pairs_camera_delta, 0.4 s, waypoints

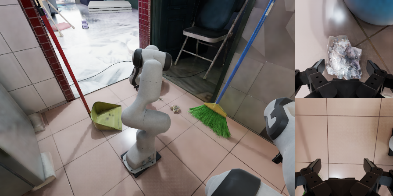R 567 244 628, 3 75 66, -76 45 -47, 85. L -55 -81 1443, -2 61 79, 100 -5 7, 84. Camera 917, 0 -76 -65

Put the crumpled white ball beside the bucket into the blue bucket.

L: position x=-1 y=+0 z=+18 rotation rx=+0.4 ry=+1.4 rz=-0.1 grip=-71
